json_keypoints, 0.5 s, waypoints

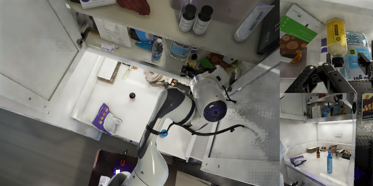R 634 -173 646, 74 9 -67, -12 99 0, 50. Camera 224 -11 1433, 29 6 -95, 19 -98 0
{"arm": {"points": [544.7, -183.6, 726.1, 637.7, -207.8, 646.2, 629.6, -138.4, 646.3]}}

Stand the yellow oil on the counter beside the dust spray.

{"arm": {"points": [584.6, -182.5, 719.6, 680.1, -206.4, 642.6, 671.6, -136.5, 642.5]}}
